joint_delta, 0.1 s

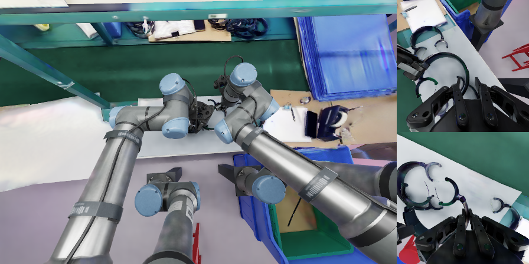R joints -54 -87 -127 -57 90 12, 404 -123 116, -1 0 -100, 39 -92 0, 12. L joints -93 -82 -126 -75 67 120, 313 -2 146, -24 -37 -90, -85 52 1, 40. Camera 166 53 799, 17 -4 -98, -7 -100 3

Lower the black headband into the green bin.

R500500500500500500489 L514515523459504514500
